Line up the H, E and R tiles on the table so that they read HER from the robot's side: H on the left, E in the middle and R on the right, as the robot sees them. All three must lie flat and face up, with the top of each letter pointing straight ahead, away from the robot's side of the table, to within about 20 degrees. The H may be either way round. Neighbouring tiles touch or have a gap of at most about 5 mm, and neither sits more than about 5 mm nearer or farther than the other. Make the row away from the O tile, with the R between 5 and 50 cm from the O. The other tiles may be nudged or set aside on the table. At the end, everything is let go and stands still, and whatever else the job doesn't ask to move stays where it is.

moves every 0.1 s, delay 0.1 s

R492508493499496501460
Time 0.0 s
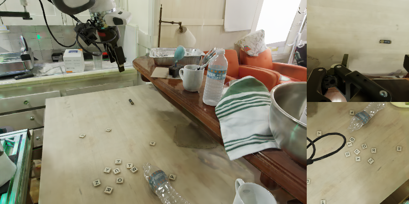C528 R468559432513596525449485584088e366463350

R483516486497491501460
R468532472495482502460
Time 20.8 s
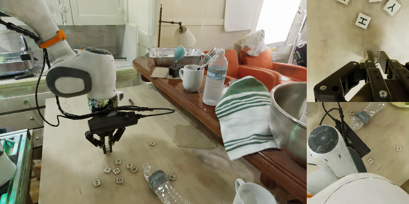C528 R464618378498600500410499456017e393465359

R501506503
R500505502
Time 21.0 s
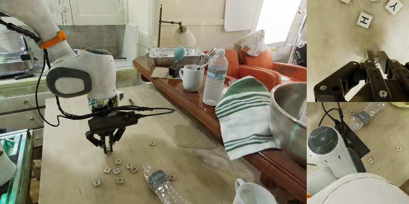C528 R464619378499600500410499456017e393465360

R500503500
hold
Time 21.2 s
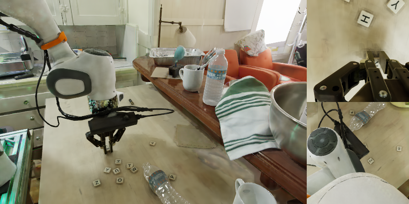C528 R464620379500600500410500456017e394465360

hold
hold
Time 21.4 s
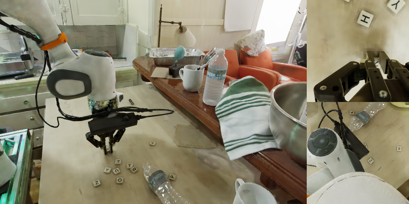C528 R464620379500600500410500456017e395465361

hold
R500499500500500500524
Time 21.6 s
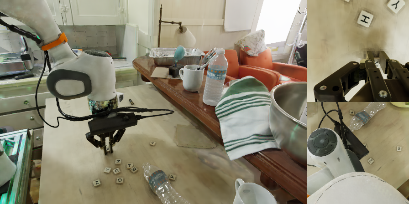C528 R464620379500600500410500457017e395465361

R500499500500500500524
R500499500500500500524
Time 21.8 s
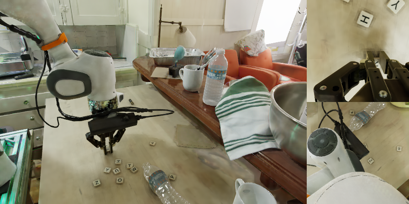C528 R464620379500600500410500457022e395465361

R500498500500500500514
R500492500
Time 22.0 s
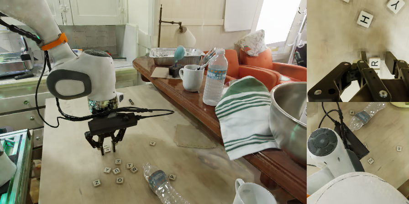C528 R464620378500600500410500457039e395465361

R500486500
R505482495500505500500
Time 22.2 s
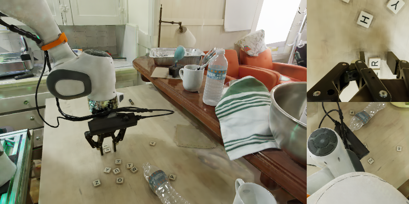C528 R464620379500600500410500457042e394465360

R509478489500510500500
R518482478499519501500
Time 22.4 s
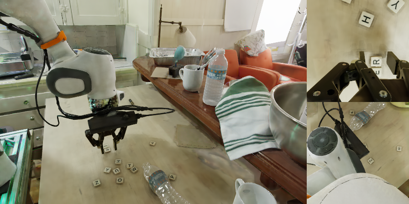C528 R465618379501600501408501460042e393465359

R525487468499526501500
R525495466499525502500
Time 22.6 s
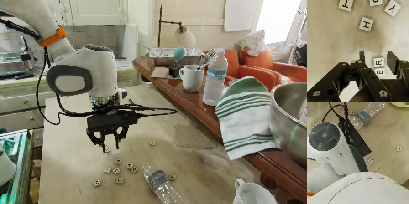C528 R468616377501600502405502470042e392464358

R522503469498522502500
R515509481498515503500
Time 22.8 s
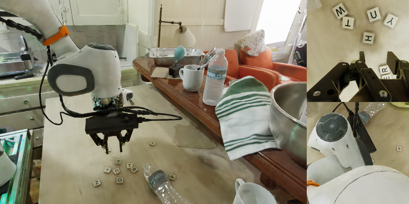C528 R472614372502600502401503483042e392465357

R510514490498508503500
R506514496498504503500
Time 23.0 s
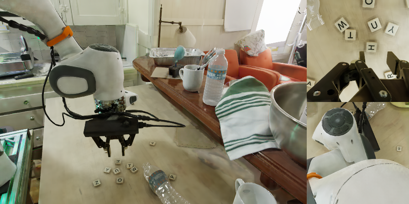C528 R474615369502600501400502491042e394465357

R504514498499501502500
R504512499
